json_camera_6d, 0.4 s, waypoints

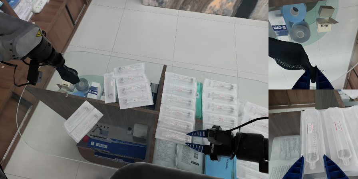R 215 195 700, -79 4 61, 27 -88 40, 29. L -334 -101 783, -1 26 97, -96 -26 6, 8. Camera 730, 0 -41 -91
{"right": {"position": [0.215, 0.195, 0.700], "rotation": [-0.556, -0.480, -0.679, 0.266, -0.876, 0.402], "gripper": 0.029}, "left": {"position": [-0.334, -0.101, 0.783], "rotation": [-0.269, 0.930, -0.251, -0.963, -0.263, 0.058], "gripper": 0.008}}

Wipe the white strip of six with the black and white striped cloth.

{"right": {"position": [0.215, 0.195, 0.700], "rotation": [-0.556, -0.480, -0.679, 0.266, -0.876, 0.401], "gripper": 0.000}, "left": {"position": [-0.347, -0.097, 0.806], "rotation": [-0.269, 0.931, -0.246, -0.963, -0.262, 0.060], "gripper": 0.000}}
